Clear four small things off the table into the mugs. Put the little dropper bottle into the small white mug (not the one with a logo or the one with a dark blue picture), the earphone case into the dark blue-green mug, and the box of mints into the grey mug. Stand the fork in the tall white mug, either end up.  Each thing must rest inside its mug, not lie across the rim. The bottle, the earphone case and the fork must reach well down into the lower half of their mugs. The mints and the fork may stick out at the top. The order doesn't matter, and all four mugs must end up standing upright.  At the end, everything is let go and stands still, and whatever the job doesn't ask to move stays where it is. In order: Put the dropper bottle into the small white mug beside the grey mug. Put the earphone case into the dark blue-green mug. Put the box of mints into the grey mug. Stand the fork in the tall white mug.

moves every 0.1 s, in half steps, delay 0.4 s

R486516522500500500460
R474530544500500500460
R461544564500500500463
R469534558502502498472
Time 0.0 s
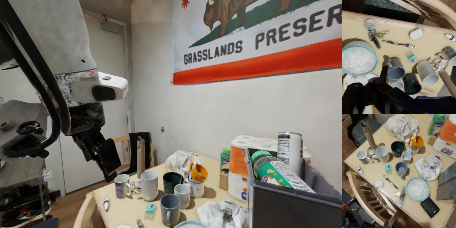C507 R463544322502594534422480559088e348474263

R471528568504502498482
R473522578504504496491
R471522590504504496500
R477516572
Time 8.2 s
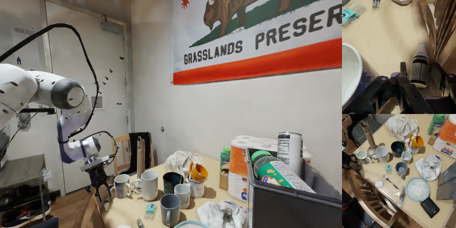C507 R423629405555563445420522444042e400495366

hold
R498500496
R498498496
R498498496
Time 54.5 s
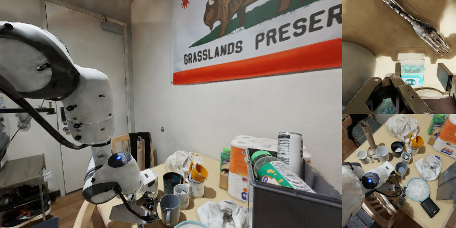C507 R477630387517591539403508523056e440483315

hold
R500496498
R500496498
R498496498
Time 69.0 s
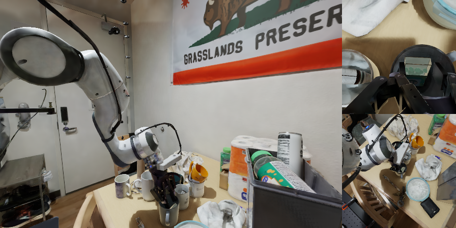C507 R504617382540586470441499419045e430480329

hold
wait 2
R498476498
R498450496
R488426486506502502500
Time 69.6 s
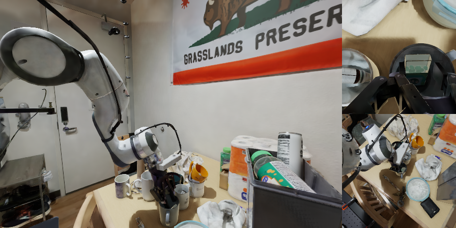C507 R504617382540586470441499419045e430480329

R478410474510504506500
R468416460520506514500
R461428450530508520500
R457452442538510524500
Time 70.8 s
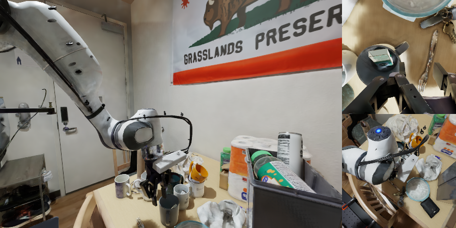C507 R491601367511599494430503428045e413465312

R498566486532512524500
R506564498526510522500
R510558508522506518500
R518548516518506514500
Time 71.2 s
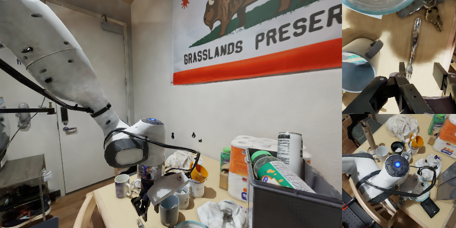C507 R484608358493599512424503435045e414464307

R522540520516504512500
R522534520512504510500
R522530518512504510500
R520528516510504508500
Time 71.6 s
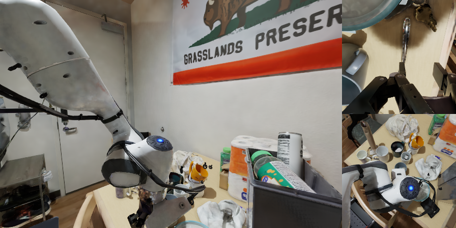C507 R481616355483596524421501439045e421467303

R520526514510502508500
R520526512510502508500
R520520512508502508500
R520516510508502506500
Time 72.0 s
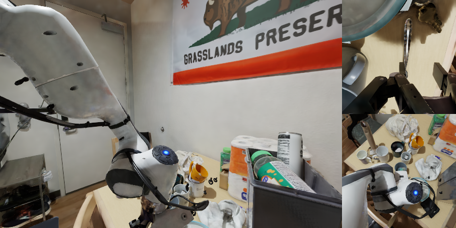C507 R482620356480594528420500441045e427471301

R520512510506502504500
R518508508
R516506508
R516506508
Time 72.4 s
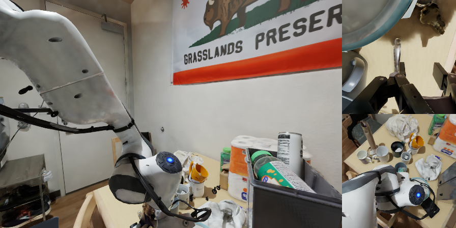C507 R482622356477592531419499441045e430473300

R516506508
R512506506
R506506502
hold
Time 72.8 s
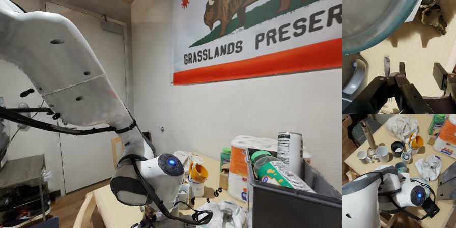C507 R482623356476592532419499442045e431474299

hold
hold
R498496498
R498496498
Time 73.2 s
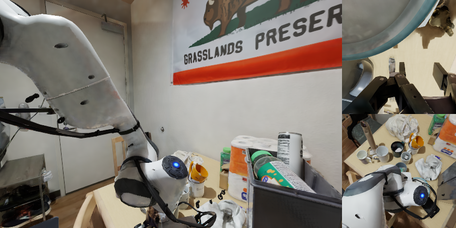C507 R484624357476591534418500442045e433475299

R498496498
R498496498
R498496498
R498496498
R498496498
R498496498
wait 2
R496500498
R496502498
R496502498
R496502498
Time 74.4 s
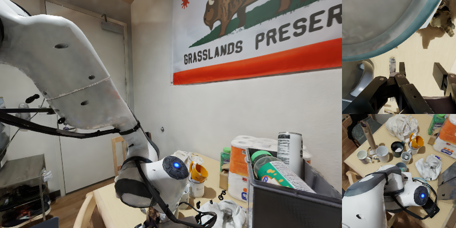C507 R484624357476591534418500442045e433475299

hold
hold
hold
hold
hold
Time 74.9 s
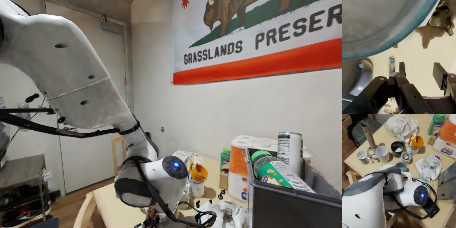C507 R484624357476591533419500442045e433475299

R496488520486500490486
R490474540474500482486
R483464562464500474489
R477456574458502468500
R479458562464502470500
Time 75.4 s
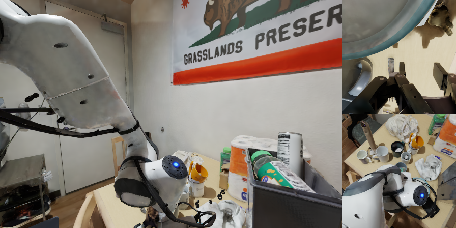C507 R484623357476591533419499442044e432475300

R485466546472504474500
R494474530478506478500
R502482520480506480500
R500490524480506482500
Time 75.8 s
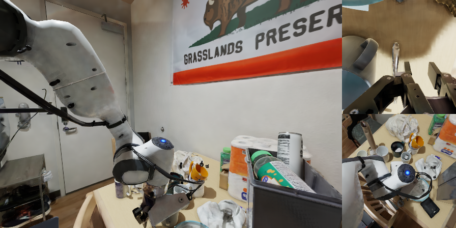C507 R481619367484597517420497440031e426471309

R496496530480504484500
R494498536480504484500
R496498538480504486500
R500510544474504482500
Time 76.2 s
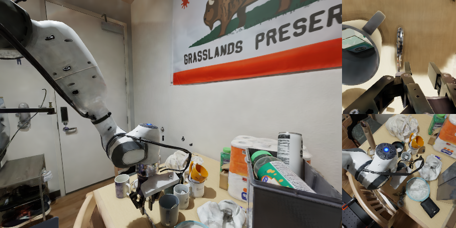C507 R478614373496600504419499441031e418468316

R503522548472504482500
R505534548472504482500
R510548540478504486500
R516554530482504488500
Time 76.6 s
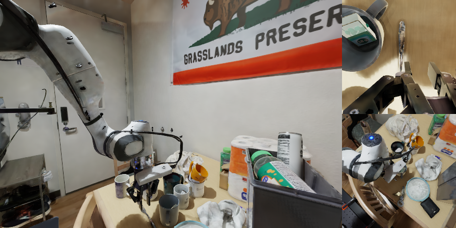C507 R476613378504600494419500441031e415467320

R520554518484504492500
R520550514488504494500
R518546514488502494500
R516542514490502494500
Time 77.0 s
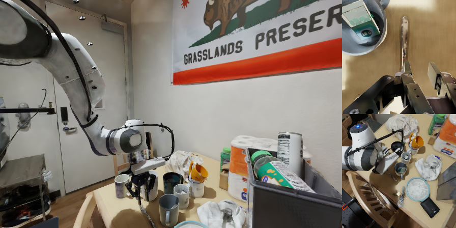C507 R474614383513597482419500441031e415469326

R514540514490502494500
R512540516490502494500
R512534514492502494500
R512530512494502496500
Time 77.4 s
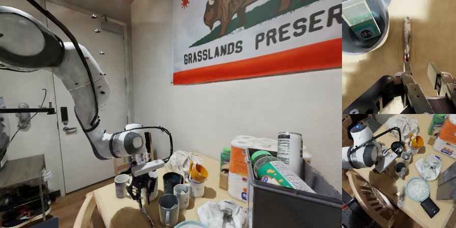C507 R474619384516596476419500442031e417472331

R512524510
R514522508
R514520508
R512522508
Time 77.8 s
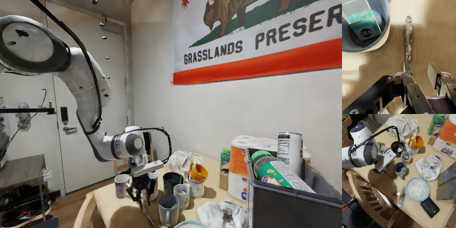C507 R474621385519594473419499442031e418474334

R508520508
R506516506
R504508504
hold
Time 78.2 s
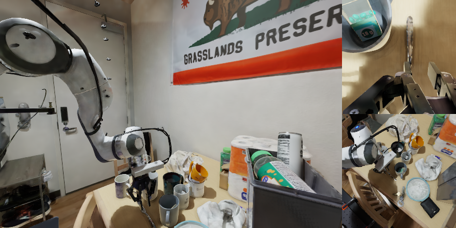C507 R475622385519594472418500442031e419475335

hold
R498494498
R498496498
R496496498
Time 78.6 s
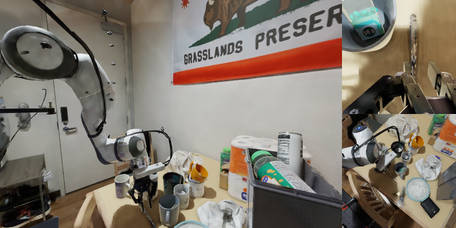C507 R476625386519594471418499443031e420477336

R498496498
R498496498
R498496496
R498496496
R498496496
R498496496
R498496496
R496496496
R496498496
R496498496
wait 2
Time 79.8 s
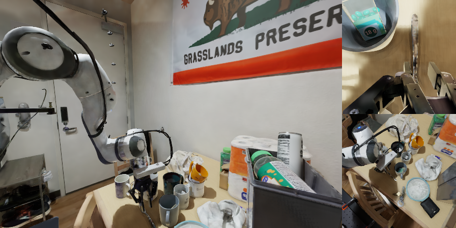C507 R476624386519594471418499443031e420477336

hold
hold
hold
R500514510
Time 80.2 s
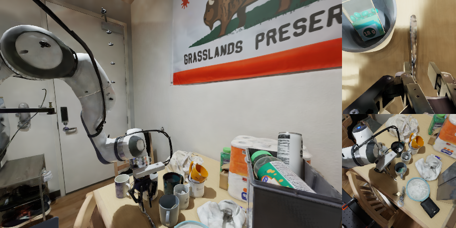C507 R476624386519594471418499443031e420477336

R500526516
R500526516
R502536516
R506542514
R508544514
R510544518
R512544522
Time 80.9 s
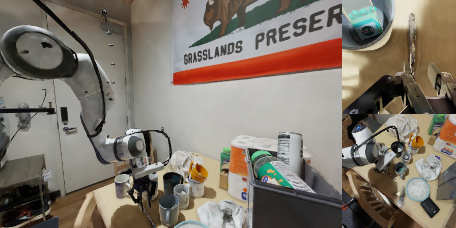C507 R475625386519594471418499442031e420477337

R514540524
R512538520
R510536516
R510532516
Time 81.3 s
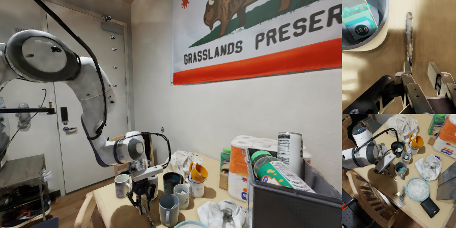C507 R474628385519593469418498443031e421478338

R510528518506500500500
R510524518506500500500
R510522520
R508520520
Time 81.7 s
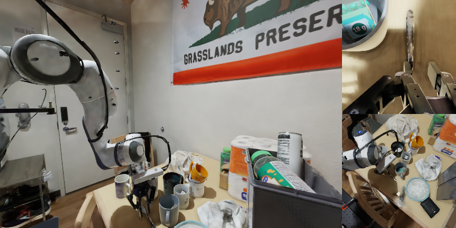C507 R474630384519593469418498443031e422480339

R508520520
R508520516
R508516512
R506510508
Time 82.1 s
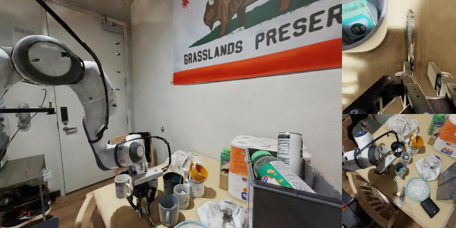C507 R474631384519593470418498443031e422480339

R504502504
hold
hold
hold
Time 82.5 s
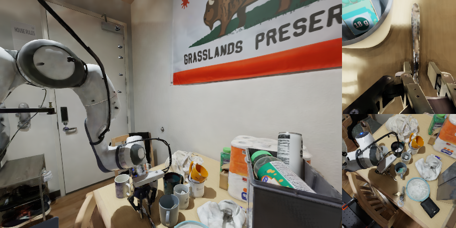C507 R475634386519594472418499443031e424482340

R498498498
R498498498
R498498498
R498498498
R498498498
R498498498
R498498498
R498498498
R498498498
R498498498
R498498498
R498498498
R498498498
R498498498500500500469
R498498498500500500469
R498498498500500500472
R498500496500502500482
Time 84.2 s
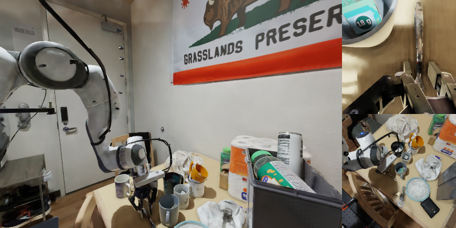C507 R476634387519594472418500443031e424482341

R498500496500502500491
R498500496500502500492
R498500496500500500492
R498500496
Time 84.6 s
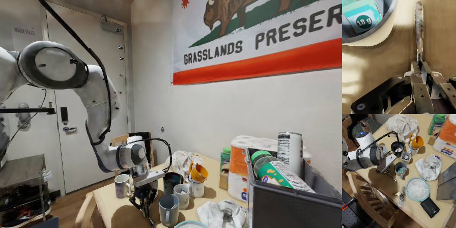C507 R476634387519594472418500442009e424482341

hold
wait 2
R494464494
R488430488
R482388484
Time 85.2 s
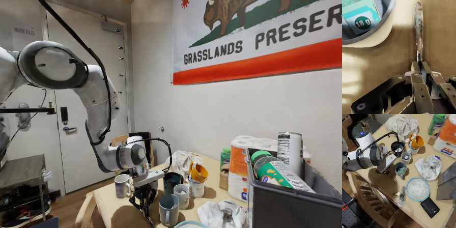C507 R475634387519594472418500443008e424482341

R474356482
R468338490
R466332498
R470344512502496512492
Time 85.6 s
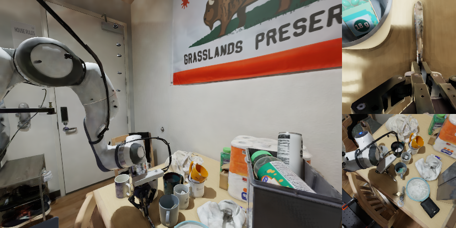C507 R475630386520594472418501443008e422479339

R476360522506494518492
R482390528516490528492
R488414530522488536492
R494430534528486540492
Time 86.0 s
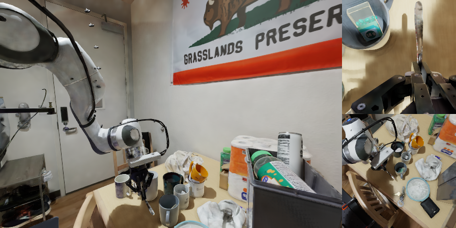C507 R473609386521594473418502443008e411469330

R498438540530484542492
R499440550532482542492
R497440558534482542492
R497440566536480542492
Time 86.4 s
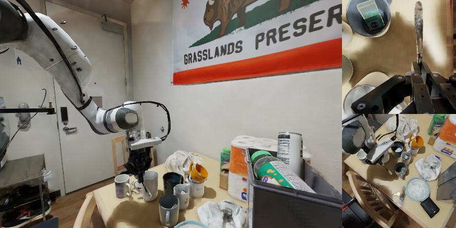C507 R470593389511598481419498441008e404463322

R499442572538480542492
R501448578540480540492
R503456584542480540492
R505468590544480540492
